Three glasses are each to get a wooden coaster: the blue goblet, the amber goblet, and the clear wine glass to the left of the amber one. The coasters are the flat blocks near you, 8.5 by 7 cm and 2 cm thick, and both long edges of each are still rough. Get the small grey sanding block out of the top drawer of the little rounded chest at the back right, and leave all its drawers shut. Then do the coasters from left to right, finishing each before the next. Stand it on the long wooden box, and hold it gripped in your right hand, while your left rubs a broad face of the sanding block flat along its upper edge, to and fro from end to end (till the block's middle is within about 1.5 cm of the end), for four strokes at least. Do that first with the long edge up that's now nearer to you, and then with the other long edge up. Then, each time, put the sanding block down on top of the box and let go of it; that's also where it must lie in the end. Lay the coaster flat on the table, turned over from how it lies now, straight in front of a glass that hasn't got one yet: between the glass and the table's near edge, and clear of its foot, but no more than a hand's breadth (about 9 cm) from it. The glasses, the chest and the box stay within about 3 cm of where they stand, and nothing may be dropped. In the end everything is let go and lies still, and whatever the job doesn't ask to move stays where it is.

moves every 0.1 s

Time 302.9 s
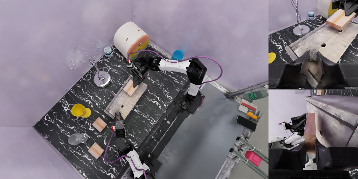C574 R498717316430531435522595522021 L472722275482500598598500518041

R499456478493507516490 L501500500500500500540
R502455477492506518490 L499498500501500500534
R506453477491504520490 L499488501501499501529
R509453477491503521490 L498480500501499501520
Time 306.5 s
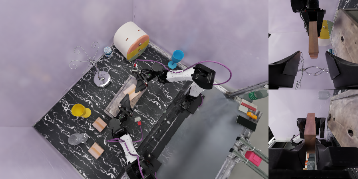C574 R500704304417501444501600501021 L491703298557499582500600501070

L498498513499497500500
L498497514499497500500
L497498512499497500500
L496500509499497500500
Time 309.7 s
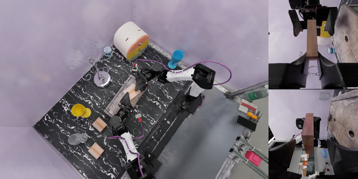C574 R500703304417501444500600501087 L491702302554499584500600501021

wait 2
L500502499
hold
R507502504
R514502508
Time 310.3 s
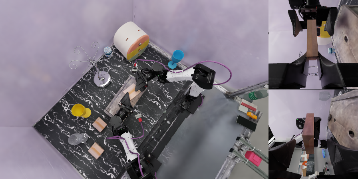C574 R500703304417501445500600501088 L491702302554499584500600501021

R525501515501500497500
R532496518503499496500
R529492512504497497500
R520491504507495491500
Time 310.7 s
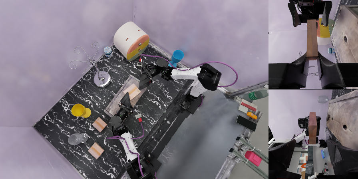C574 R506701312414503448501600505088 L491702302554499584501600501021

R512497498509493483500
R505497496512493476500
R504492496514494474500
R507497495514494471500
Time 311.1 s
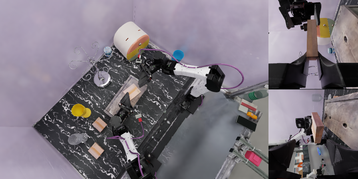C574 R505695313418520447513598517088 L491702302554499584501600501021

R508504493513495470500
R510510492510496471500
R510517492508496472500
R512521493507497472500
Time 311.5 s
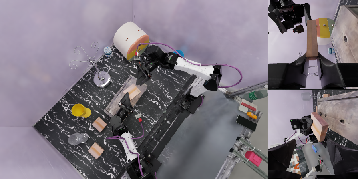C574 R505692313424541450529591530088 L491702302554499584501600500021

R510516494507497474500
R509509494507497479500
R510507493506497482500
R511508493518485496500
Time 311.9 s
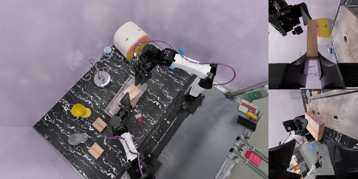C574 R505692313432557453542582539088 L491702302554499584501600500021

R509508494530472510500
R508508494541461523500
R508507495547454530500
R507506495550451533500
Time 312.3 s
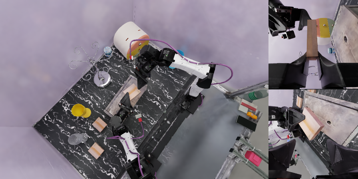C574 R506694313436561453508566575088 L491702302554499584501600500021

R505502497552449536500
R504499497553448538500
R505496498553448539500
R506493497539461529500
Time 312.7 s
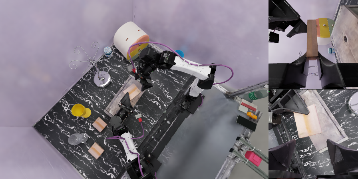C574 R505695313437562453454519587088 L491702302554499584501600500021

R507493497524475519500
R505496497512487509500
R505501496505493503500
R505501495502496500500
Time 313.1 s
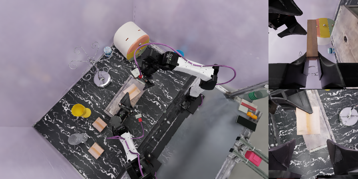C574 R505694314436562454440499580088 L491702302554499584501600500021

R506500494500497500500
R506500494
R506500494
R504498495
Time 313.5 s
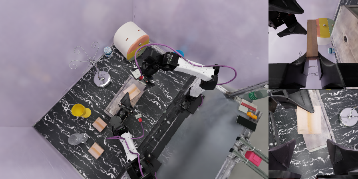C574 R506694313437562454439497579088 L491702302554499584501600500021

R503498496
R502499497
R501499498
R501499498
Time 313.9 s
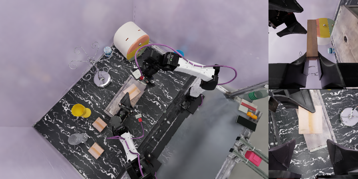C574 R506694313437562453439498579088 L491702302554499584501600500021

R500499498
R500499499
R500499499
hold
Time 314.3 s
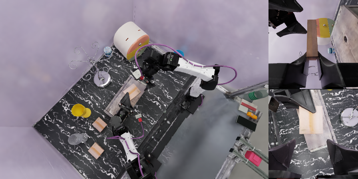C574 R506694312438562452438498579088 L491702302554499584501600500021

hold
hold
R497501499
R495503497
R489507493500500499500
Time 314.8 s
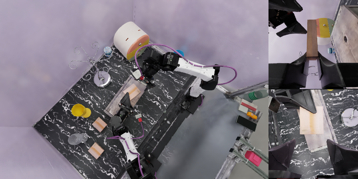C574 R506694312438562452438499579088 L491702302554499584501600500021

R485511491
R484512493
R482515497
R481519500501502497500
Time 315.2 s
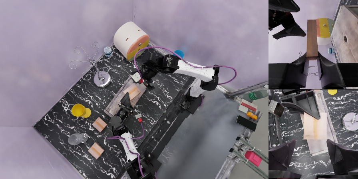C574 R505693307438560449436499577088 L491702302554499584501600500021

R481521501501502497500
R482522502502502496500
R483518503502503498500
R484516503503503498500
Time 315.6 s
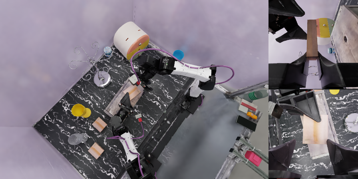C574 R502696305440561448435501576088 L491702302554499584501600500021

R483516502503503498500
R485517504503503498500
R486516506502503498500
R488514507502503498500 L500498501
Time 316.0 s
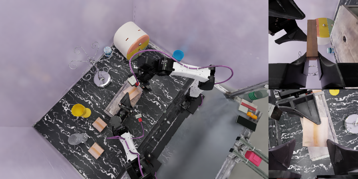C574 R501697304440561448435500576088 L491703302554500584501600500021

R489514507502503498500 L500498501
R490514507502503498500 L500498500
R490513507502503498500 L500498500
R491513506502503498500 L500498500
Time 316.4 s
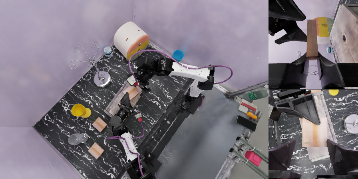C574 R500698305439561449436500577088 L490703302552500585502600499021

R493511505502502498500 L502497500
R496509505502502498500 L503495499502502502490
R498507504502502498500 L504493499503503502490
R500505504 L505492499504503503490
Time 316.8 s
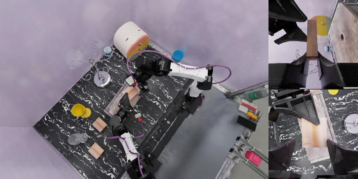C574 R498699305439561449436500577088 L489705302551502586503600497021

R500504503 L505491499504503503490
R500504503 L505491499504503503490
R500503503 L505492499504503503490
R499506504500500498500 L505492499504503502490
R497508505499499498500 L505492500504503502490
R495510505498498498500 L505492500504503502490
R494512505498497497500 L505492500504503503490
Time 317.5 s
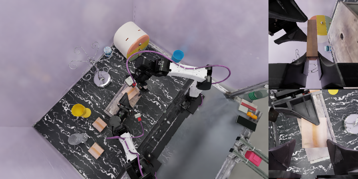C574 R497700305440562449436501577088 L488705302551502586504600496021

R494513504497496497500 L506491500504504503490
R496512504498496497500 L508490500504504503490
R498511504499497497500 L510489500505504503490
R500511503500497498500 L511489500505505503490
